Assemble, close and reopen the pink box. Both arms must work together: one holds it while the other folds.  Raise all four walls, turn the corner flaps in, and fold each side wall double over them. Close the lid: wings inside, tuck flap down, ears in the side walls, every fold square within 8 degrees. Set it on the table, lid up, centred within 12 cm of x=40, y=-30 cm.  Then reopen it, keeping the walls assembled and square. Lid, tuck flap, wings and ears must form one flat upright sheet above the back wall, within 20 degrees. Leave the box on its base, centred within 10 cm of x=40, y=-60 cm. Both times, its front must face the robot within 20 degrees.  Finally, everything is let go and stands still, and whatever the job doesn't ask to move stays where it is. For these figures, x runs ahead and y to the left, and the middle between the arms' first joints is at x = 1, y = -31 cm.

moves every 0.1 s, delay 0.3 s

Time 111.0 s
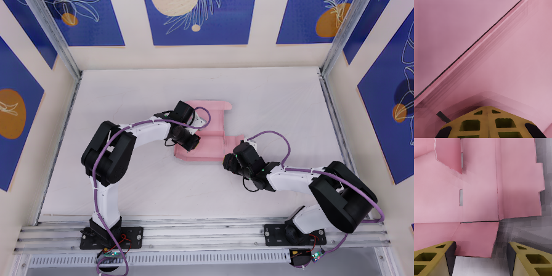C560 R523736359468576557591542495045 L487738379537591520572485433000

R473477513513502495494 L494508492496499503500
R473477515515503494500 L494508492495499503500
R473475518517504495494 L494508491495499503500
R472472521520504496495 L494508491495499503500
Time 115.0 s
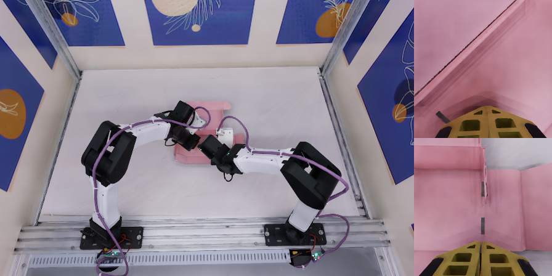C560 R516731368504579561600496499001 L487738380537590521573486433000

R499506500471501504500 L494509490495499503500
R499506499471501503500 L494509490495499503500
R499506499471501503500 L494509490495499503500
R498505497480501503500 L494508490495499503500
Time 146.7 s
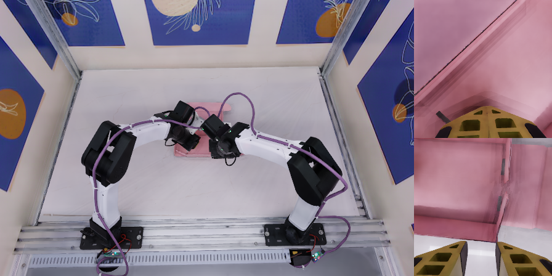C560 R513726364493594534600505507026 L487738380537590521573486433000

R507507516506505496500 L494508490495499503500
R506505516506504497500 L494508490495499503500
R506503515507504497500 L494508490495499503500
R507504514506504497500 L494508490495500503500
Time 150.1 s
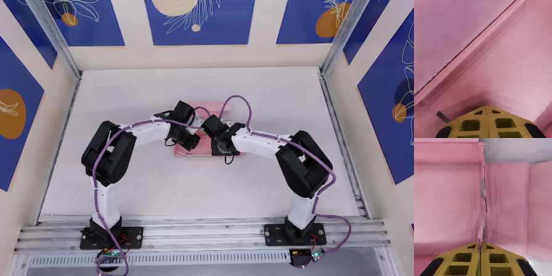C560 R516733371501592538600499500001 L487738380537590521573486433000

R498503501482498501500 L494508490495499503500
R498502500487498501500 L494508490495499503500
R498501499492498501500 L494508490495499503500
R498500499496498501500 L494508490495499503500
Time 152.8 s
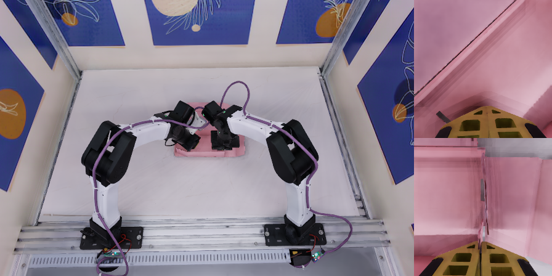C560 R516735373501599514600499500003 L487738380537590521573486433000

R504501498 L494508490495499503500
R503501498500500499507 L494508490495499503500
R502501497499500499507 L494508490495499503500
R503501497 L494508490495500503500
R503501498 L494508490495500503500
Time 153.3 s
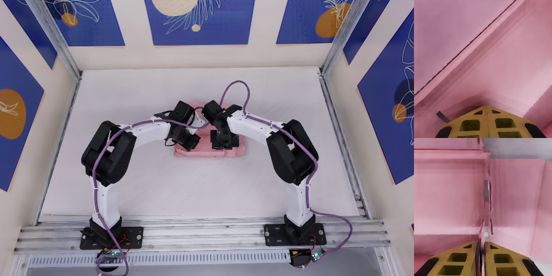C560 R515734373500599514600500500008 L487738380537590521573486433000

R502501498 L494508491495499503500
R502501498 L494508491495499503500
L494508490495499503500
L494508490495499503500
L494508490495499503500
L494508490495499503500
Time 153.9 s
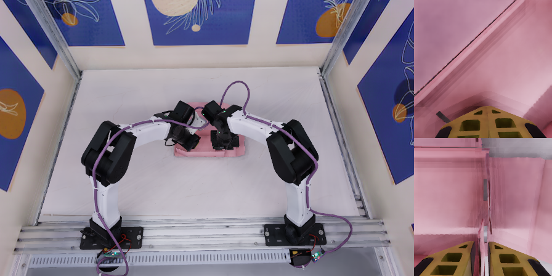C560 R515735373500599514600500500013 L487738380537590521573486433000

L494508490495500503500
L494508490495500503500
L494508490495499503500
L494508490495499503500
L494508490495499503500
L494508491495499503500
L494508490495500503500
L494508490495500503500
L494508490495499503500
R500499501501500500513 L494508490495499503500
R500499501501500500513 L494508490495499503500
R500499500501500500507 L494508490495499503500
L494508490495499503500
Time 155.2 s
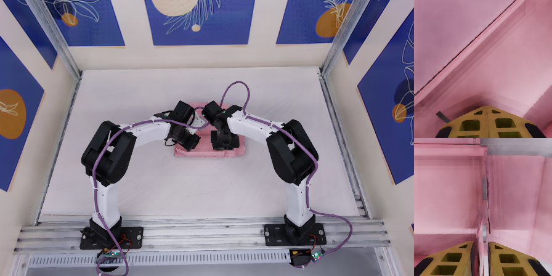C560 R516735372501599514600499500016 L487738380537590521573486433000

L494508491495500503500
L494508490495500503500
R500498501 L494508490495499503500
R500498501 L494508490495499503500
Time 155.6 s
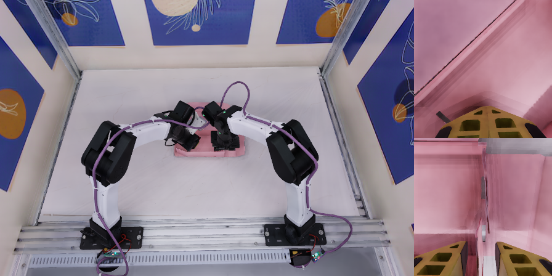C560 R516735372501599513600499500025 L487738380537590521573486433000

R500498501 L494508491495499503500
R500498501 L494508490495499503500
R501499501 L494508490495500503500
L494508490495500503500
L494508490495499503500
L494508490495499503500
L494508490495499503500
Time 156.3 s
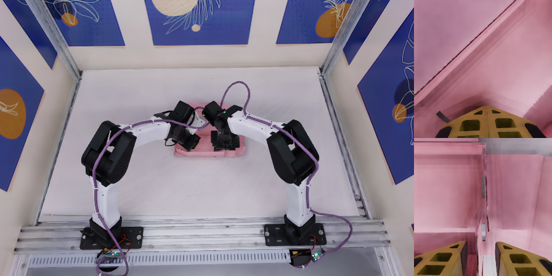C560 R516735372501599514600499500025 L487738380537590521573486433000

L494508490495499503500
L494508490495499503500
L494508490495500503500
L494508491495500503500
R499480497 L494508490495499503500
R499459494 L494508490495499503500
R499460496 L494508490495499503500
R499469497 L494508490495499503500
R511485497497500507500 L494508490495500503500
R524494498495500513500 L494508490495500503500
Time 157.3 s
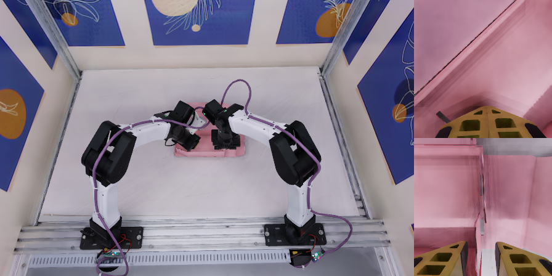C560 R516730373500599515600500500025 L487738380537590521573486433000

R531494502495499521507 L494508491495499503500
R530492508497498526507 L494508490495499503500
R520491511499495530507 L494508490495499503500
R513492510500493532500 L494508490495499503500
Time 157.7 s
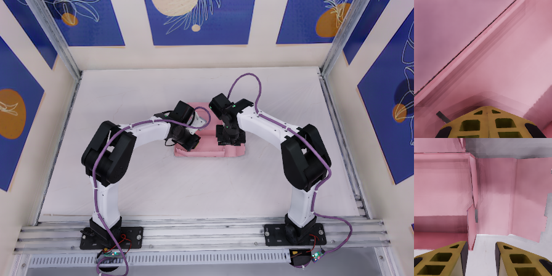C560 R522724372495599515600506497027 L487738380537590521573486433000

R501493507501492525500 L494508490495499503500
R494502506502492523500 L494508490495500503500
R488508505503491521500 L494508490495500503500
R490513504502493521500 L494508491495499503500
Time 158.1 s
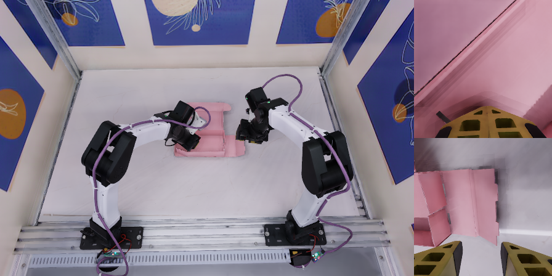C560 R536723375474596513596528491035 L487738380537590521573486433000

R492507507502495516500 L494508490495499503500
R491505508503495515507 L494508490495499503500
R490507507502495514507 L494508490495499503500
R492511504500495514500 L494508491495499503500
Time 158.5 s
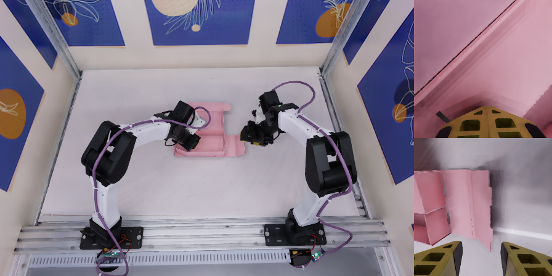C560 R538726375459590513591542494035 L487738380537590521573486433000

R494512504500496513500 L494508490495500503500
R493513504499496512500 L494508490495500503500
R493513503499496512500 L494508490495499503500
R493512503499496512500 L494508491495499503500
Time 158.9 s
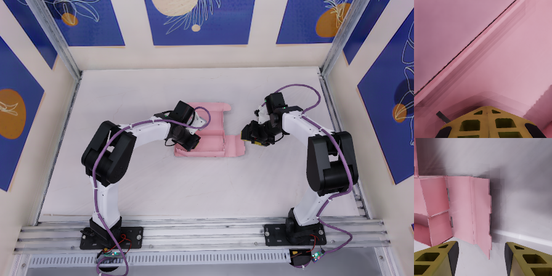C560 R538727377452586515587549496041 L487738380537590521573486433000

R493510502499496510500 L494508490495499503500
R492507501499496509500 L494508490495499503500
R491505501499496507500 L494508490495499503500
R491505500499497507500 L494508491495500503500
